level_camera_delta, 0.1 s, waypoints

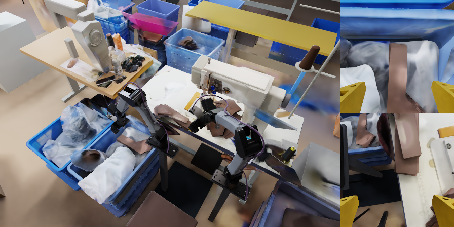R 155 1019 793, -42 83 37, 66 0 75, 87. L -369 1237 925, -23 96 14, 55 1 84, 81. Camera 1144, 0 76 65, 100 0 0

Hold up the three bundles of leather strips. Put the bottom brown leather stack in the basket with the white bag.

R500501500499501499501 L507489496499499498501
